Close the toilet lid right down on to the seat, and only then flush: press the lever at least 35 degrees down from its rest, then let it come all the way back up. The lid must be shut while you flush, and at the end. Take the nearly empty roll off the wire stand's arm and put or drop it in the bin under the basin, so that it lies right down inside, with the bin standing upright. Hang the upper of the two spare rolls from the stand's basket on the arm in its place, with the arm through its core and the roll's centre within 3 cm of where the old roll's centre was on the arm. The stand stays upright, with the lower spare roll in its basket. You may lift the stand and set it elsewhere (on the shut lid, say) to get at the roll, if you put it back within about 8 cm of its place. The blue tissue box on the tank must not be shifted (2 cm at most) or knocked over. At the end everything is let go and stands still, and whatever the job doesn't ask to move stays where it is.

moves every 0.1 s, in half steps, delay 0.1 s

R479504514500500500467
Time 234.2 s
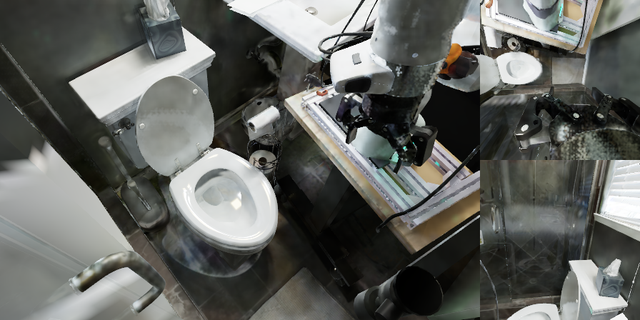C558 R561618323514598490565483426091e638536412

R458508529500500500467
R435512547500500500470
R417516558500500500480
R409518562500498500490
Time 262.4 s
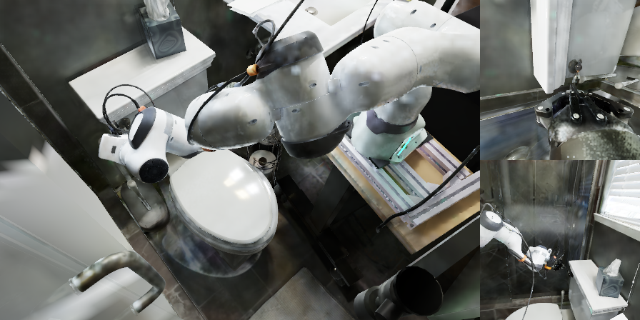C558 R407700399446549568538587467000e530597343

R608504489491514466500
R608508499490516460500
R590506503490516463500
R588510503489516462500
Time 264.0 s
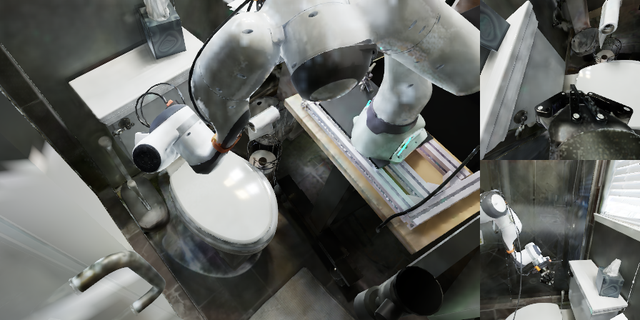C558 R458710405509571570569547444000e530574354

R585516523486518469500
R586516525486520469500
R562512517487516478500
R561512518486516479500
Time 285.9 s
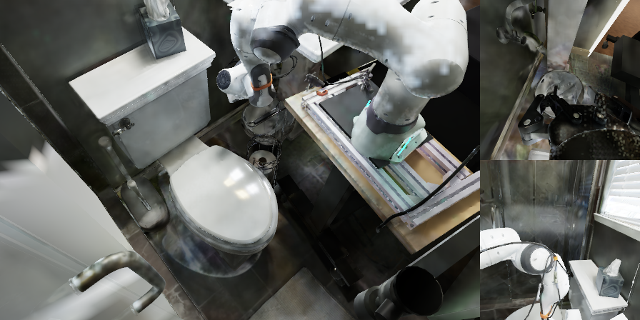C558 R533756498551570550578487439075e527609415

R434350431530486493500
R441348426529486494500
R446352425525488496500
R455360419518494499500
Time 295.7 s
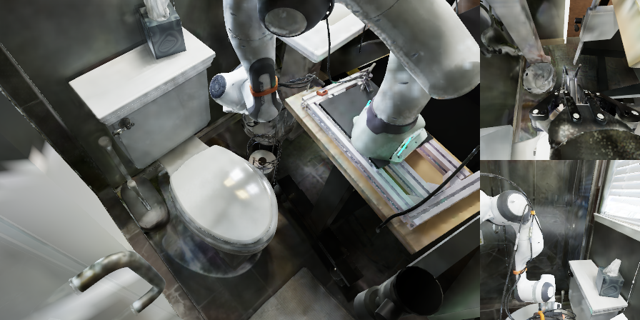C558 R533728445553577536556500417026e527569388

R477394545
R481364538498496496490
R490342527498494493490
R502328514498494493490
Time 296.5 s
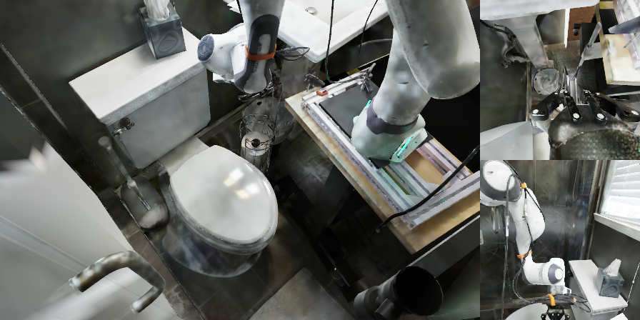C558 R527702452553577534553502415026e539550389

R518344496496488492490
R514332501498488493490
R508326503496488495490
R501328506496488495490
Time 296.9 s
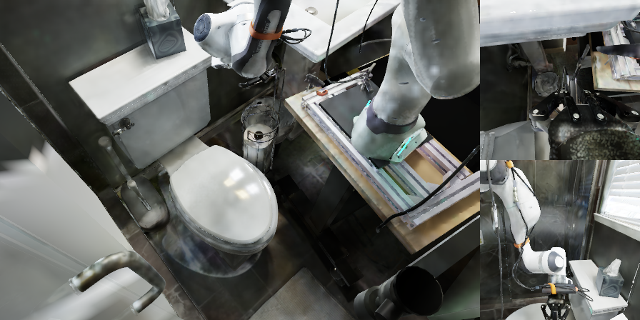C558 R527682452555576534553500415026e552538389

R492332511495488496490
R481338518497488498490
R479338522498488496490
R478336523501488496490
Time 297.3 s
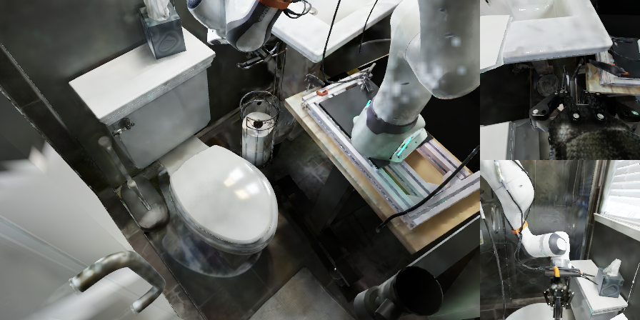C558 R525663453555577533552499415026e566529389

R483334520501488496490
R488334513501488498490
R493332510501488498490
R496330509501488498490
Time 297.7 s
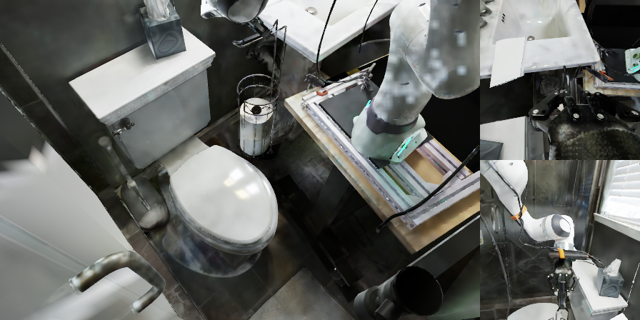C558 R523646454555577533552499414026e576525390

R497330508502486497490
R496332509502486497490
R480352493502482497490
R465372476502478497490
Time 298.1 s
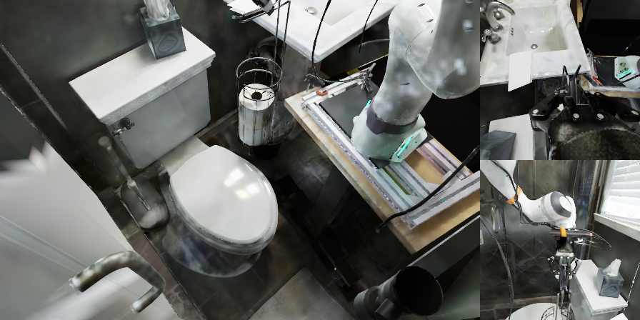C558 R523626453554578532552500415026e587522391

R445404457504474495490
R432428444505470496490
R444448458504476495490
R441458456504476495490
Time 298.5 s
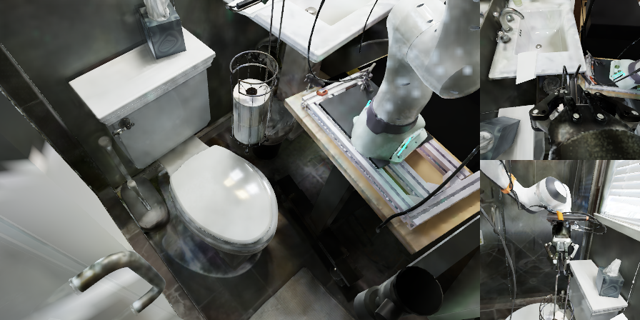C558 R516616445550578537560500420026e591522391

R439462455504478495490
R439464455502480494490
R429466445502480494490
R421468439502480494490
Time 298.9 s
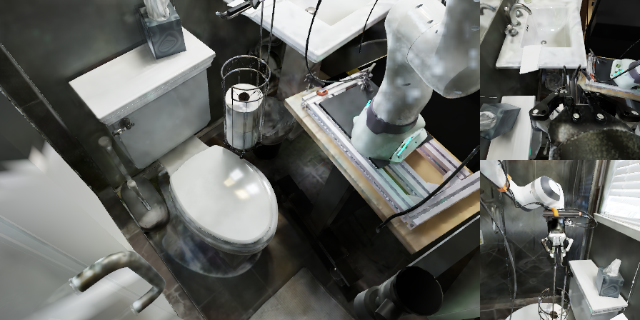C558 R510616438547578541565501424026e589522389

R421468439502480494490
R418470436502480494490
R416468435504480495490
R419468437504480495490
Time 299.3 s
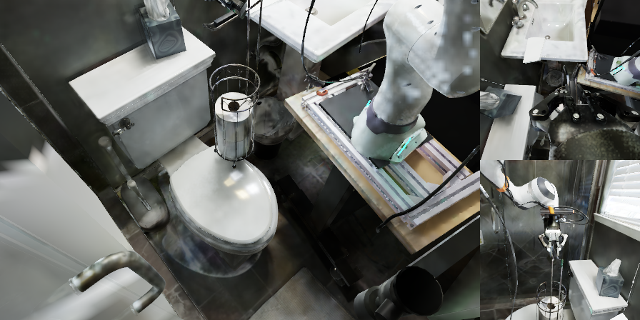C558 R501616428544578544570501429026e583523386

R418468436505480494490
R417468433503480492490
R421468439503480492490
R419468435502480494490
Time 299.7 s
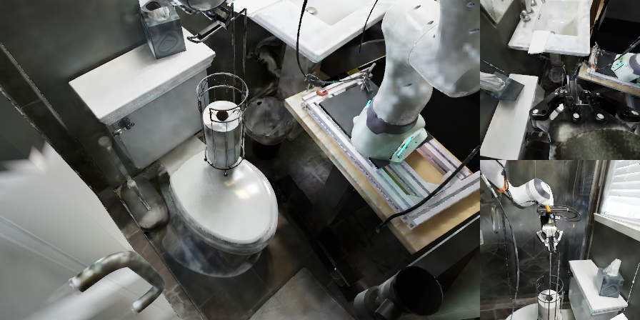C558 R491616418541578548575501434026e577524382

R417468433502478494490
R421468436502480494490
R419470435502478494490
R417474433504478495490
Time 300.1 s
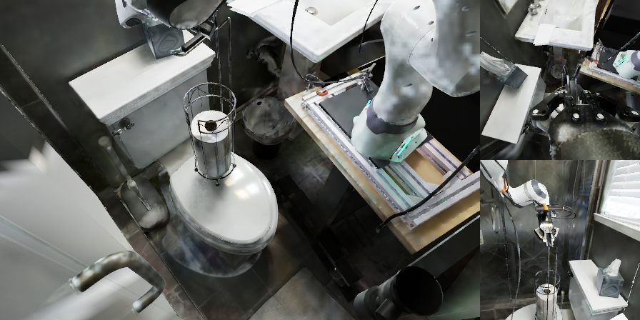C558 R483616409538578550579501439026e571527378

R427474443504480495490
R429480445505480494490
R434482448505482494490
R442482457503484492490
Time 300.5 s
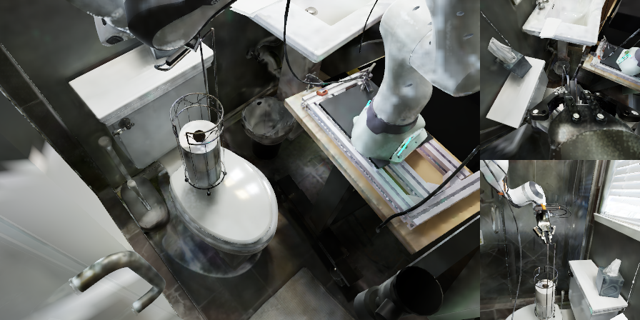C558 R473618400534578553584501445026e565530373

R451488466505486494490
R458492473505486494490
R466492479506488495490
R470490483505488496490
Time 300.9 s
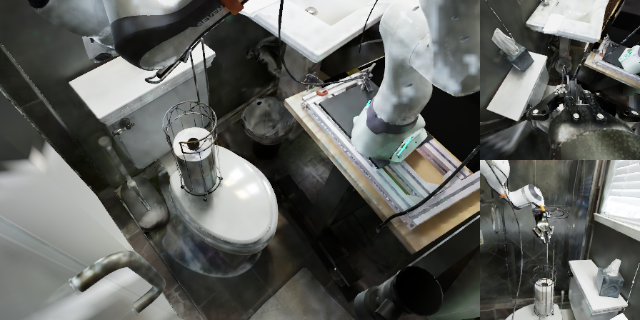C558 R469622395533577555585501448026e560533370

R474488488505488496490
R476488492504490498490
R478488493504490498490
R476490495504490498490
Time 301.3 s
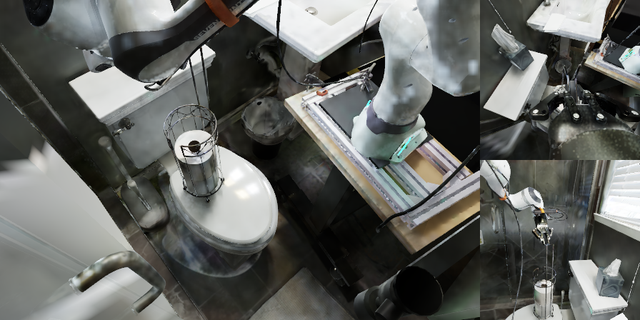C558 R468624394534576556586500448026e558534369

R476492495504490501490
R476488495504490501490
R476484495504490501490
R479478494503490502490
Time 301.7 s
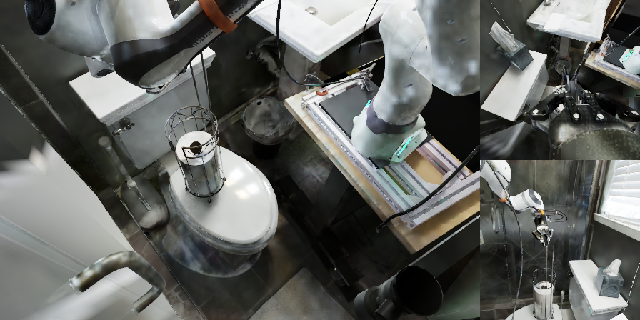C558 R468626394534575556586499449026e557535369

R479476494503492502490
R479476494503492502490
R479476494503492502490
R480478497504492501490
R484482501504492501490
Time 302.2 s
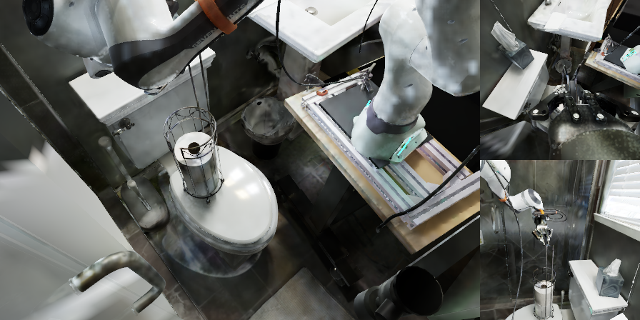C558 R467625392533576556586500450026e557535368

R491486508504494498490e496500505
R496492512504496498490
R500496513
R503500510
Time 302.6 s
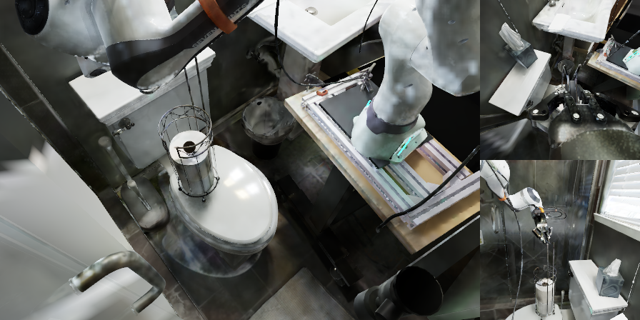C558 R465623393530575559588502452026e557535368

R505500504
R506500499
R505498496
R504498495
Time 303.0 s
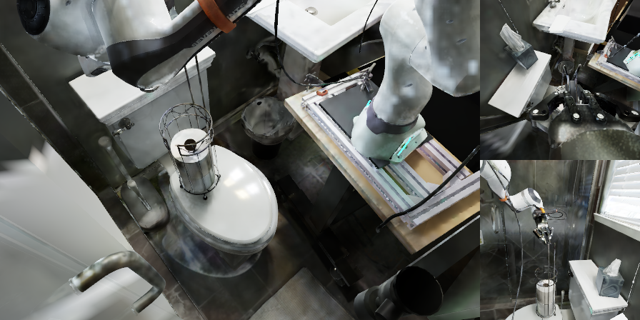C558 R465624394531575559588501452026e557535369

R502496497
hold
hold
hold
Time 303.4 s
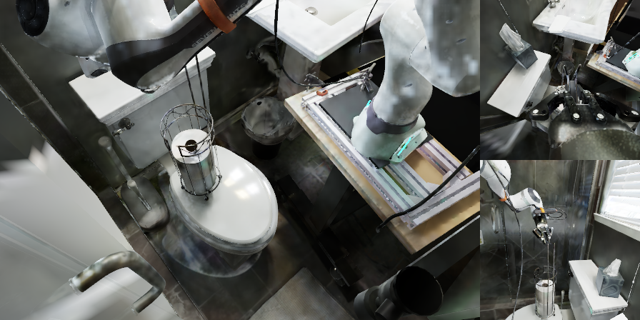C558 R465623393531575559588501452026e556535369

R502506501
R502512501
R503518500503500500490
R503524500
R503530500
R502526501
R502522501
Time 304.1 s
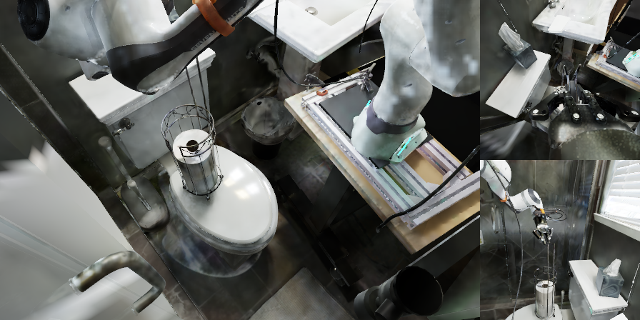C558 R465625394532574559588500452026e556536368

R500516500
R500512500
R500510500
R500510500
R500510500
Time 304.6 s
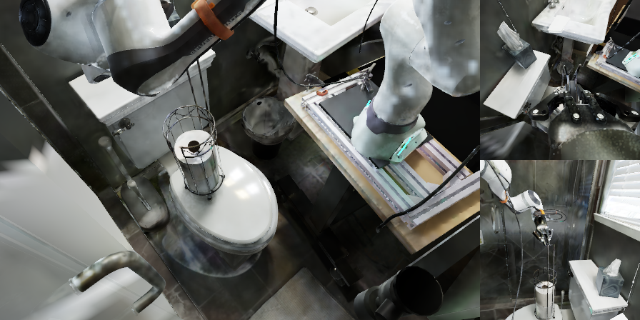C558 R466626394533574559588500452026e555536368

R500510500
R498508499
R500508497
R500508497500500503520
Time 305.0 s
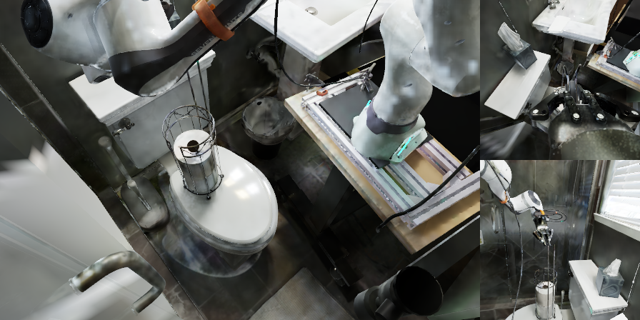C558 R465626394532573560588500452026e555536368

R500508497500500503520
R501508496499500502520
R503512492497500500513
R505516494
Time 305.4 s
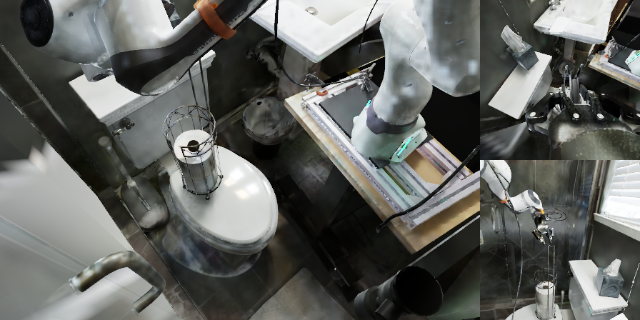C558 R465625394530573561588503452046e556536368

R505518496
R505516496
R502510497
R501506496
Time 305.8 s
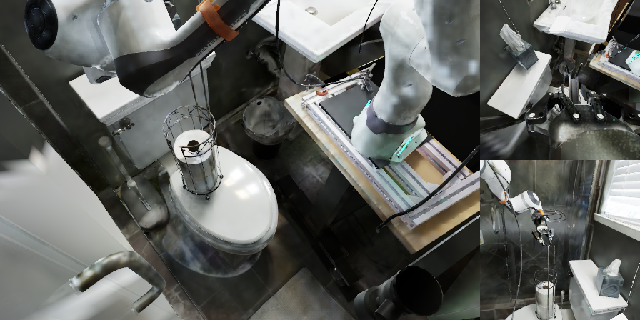C558 R465627394531573561588502453046e556536368

R500504497
R498504496
R498504496
R500502497
R498502499
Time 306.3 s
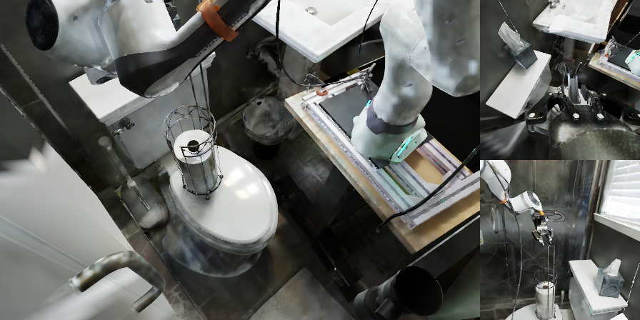C558 R466627394531574560588502452046e556536368

R495474496
R492448491
R498424476498510509500
R509406462496520515500
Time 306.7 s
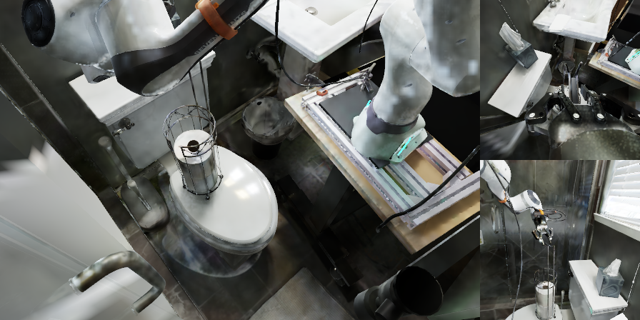C558 R465625393530574560588503452046e557535368

R524424451495530524500
R534446448493536530500
R541470448493538532500
R546486452495540534500
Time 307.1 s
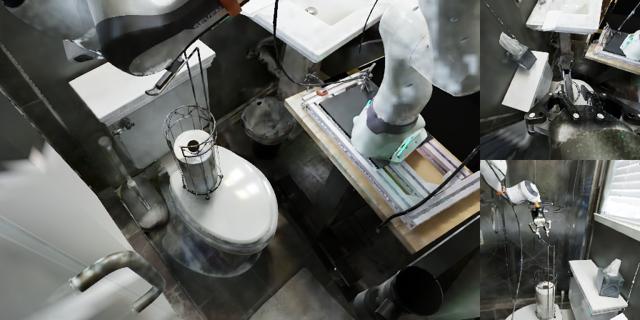C558 R465616384527581552577514438046e561532369

R547494453494540535500
R546498452494538538500
R545500453493538540500
R546500455491538538500
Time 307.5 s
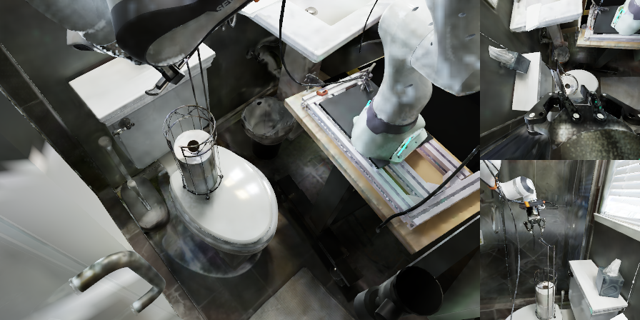C558 R469615376521587545559525424046e568529371

R548502456491538538500
R545504459491538538500
R545508463491538538500
R544512465491538538500
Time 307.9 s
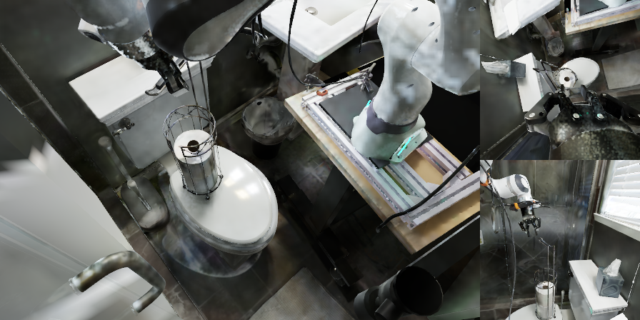C558 R472616370512592538537531412046e576525375

R542516471491538538500
R541518475491540538500
R539522484491540538500
R536524489492538537500
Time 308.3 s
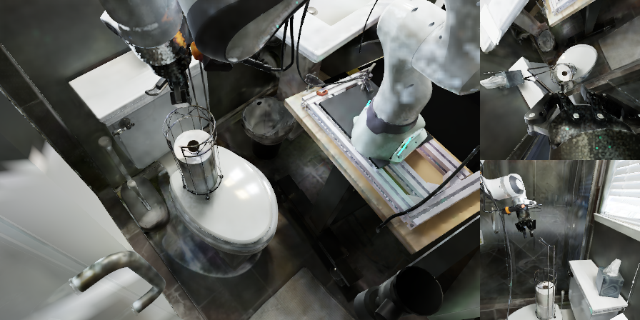C558 R475620365502595531510531405046e584523379

R534528498494538538500
R529532504497538538500
R526536512497538538500
R525538516497536538500
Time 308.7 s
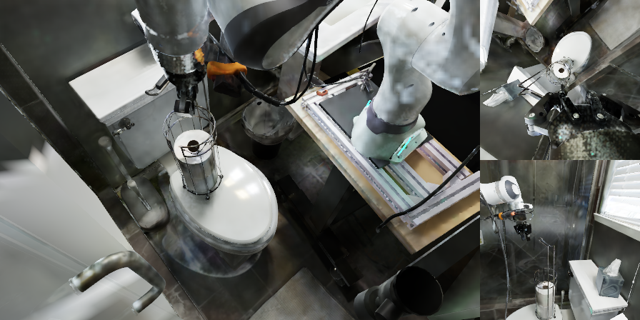C558 R478626363491596527484525405046e590522382

R523540522497538538500
R521542526497538538500
R520542527495538536500
R518542526496538535500
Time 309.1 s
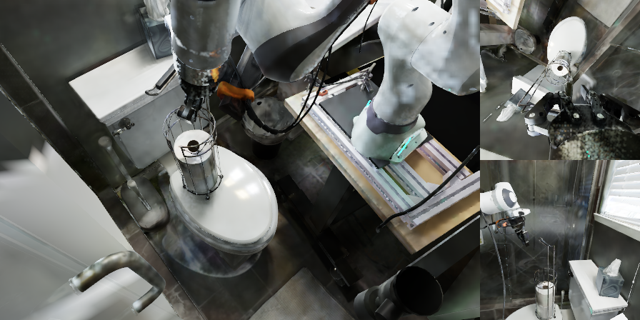C558 R479633364480594526459516410046e593521384

R516542529496538535500
R512540531498538533500
R507538538498540533500
R501536543499542532500
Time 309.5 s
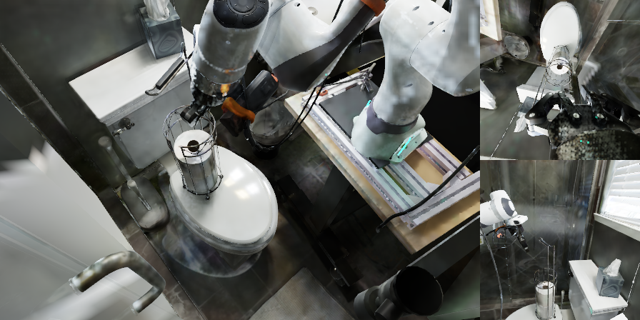C558 R480640368471591528438504422046e594521384

R493534550500540527500
R489530549500536523500
R485528544501530518500
R484522538502524514500
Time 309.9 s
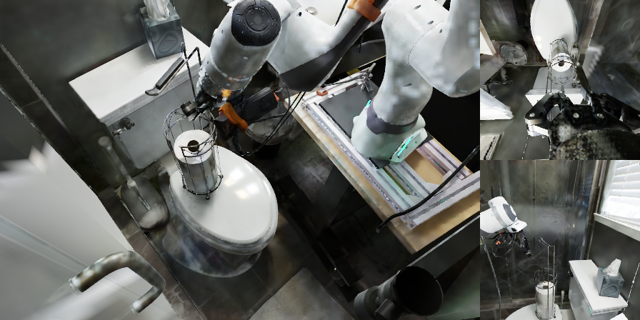C558 R479644374466588533424495436046e593521384

R484518531504518511500
R484514525506514509500
R483510522505510506500
R480508520505508506500
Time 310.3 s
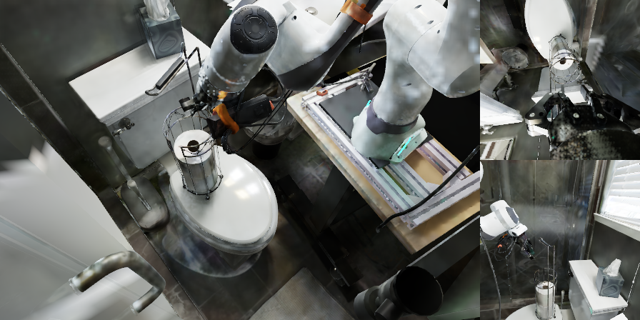C558 R478647378466587536416490446046e591521383

R479508522505508506500
R479508522507508508500
R482506517506504505500
R484504511506500505500
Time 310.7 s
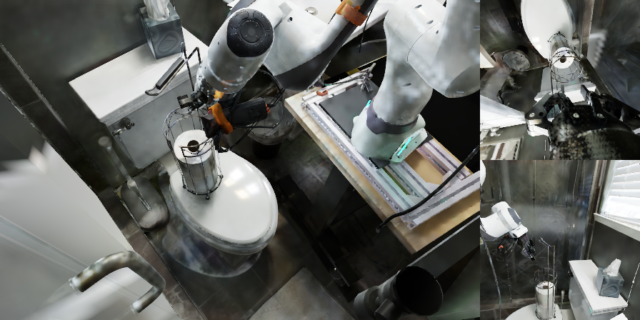C558 R477648380467586538413487453046e589522383

R487502508506496502500
R487500508506494502500
R488500506506494502500
R488500506506494502500
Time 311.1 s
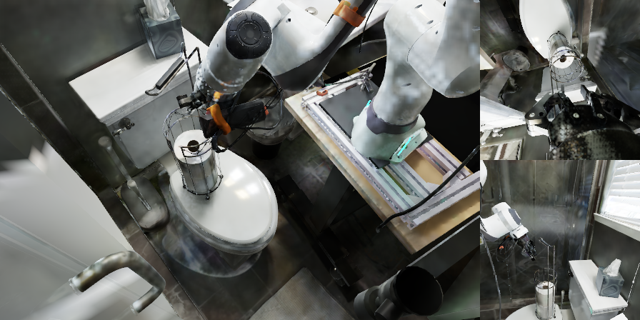C558 R477648381466586538413487453046e588522382

R489500504504496501500
R493502502
R494500501
hold
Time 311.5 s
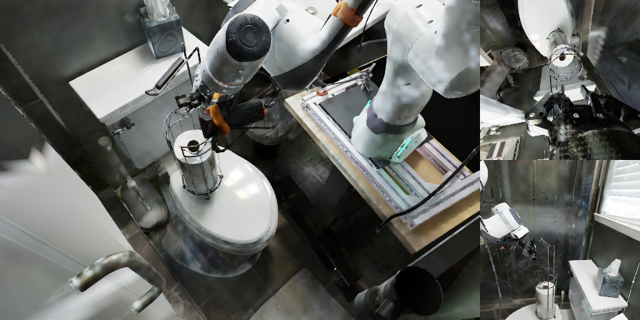C558 R476648381465585539414487451046e587522382

hold
hold
hold
hold
R491506516500500500460
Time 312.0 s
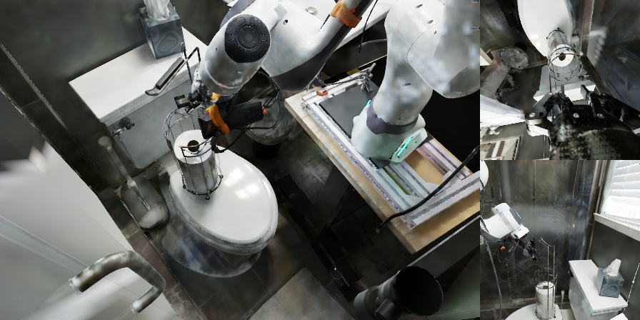C558 R475648381465585539414487451046e586522382

R480514530500500500460
R472540541498502496460
R465564546493502492467
R470564537494502491477
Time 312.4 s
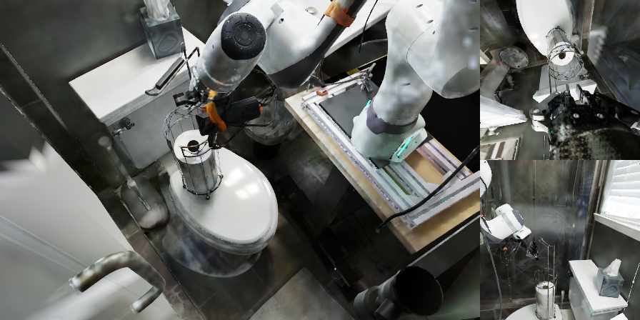C558 R473651386466586539413487453014e582523382

R472578527491502488487
R475586516491502486500
R480578510491502486500
R481584508489502484500
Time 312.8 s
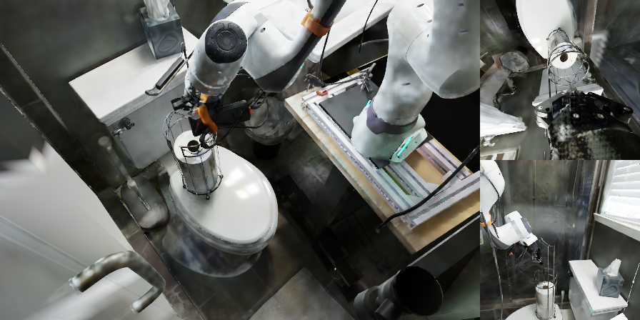C558 R470663389471589536412490454000e572526381

R481588508488502483500
R484578508488500486500
R483584510491498486500
R483588510491498486500
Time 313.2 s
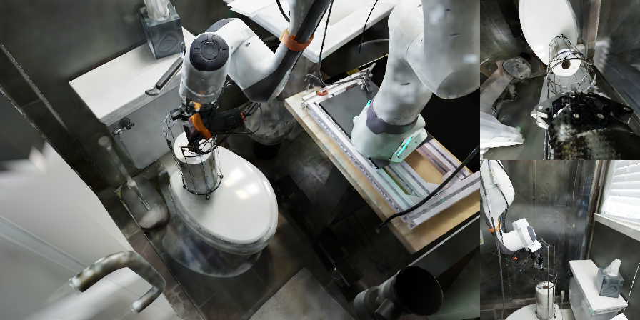C558 R469675390477592531411493456000e561531380

R485570506492498487500
R485570504493496490500
R486568502493494490500
R486572502493492490500
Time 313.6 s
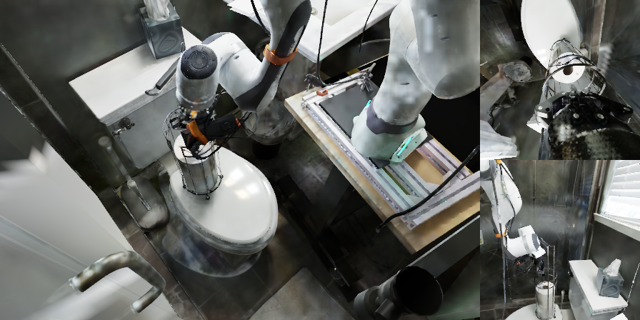C558 R467685391482594528411496455000e552537380

R486578502493492490500
R485580504494492491500
R485582504496492492500
R486582505498494493500
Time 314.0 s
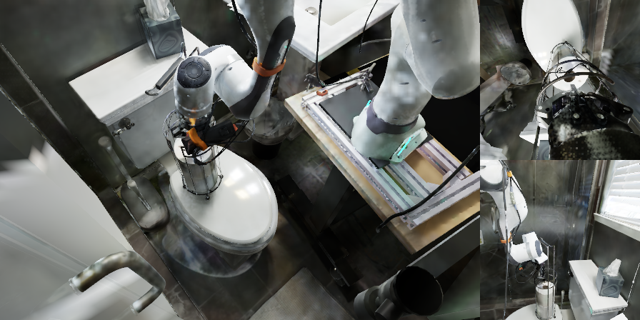C558 R467697392485596525413499451000e544544380

R488576503496496495500
R491558506
R494550508498500496500
R493538510
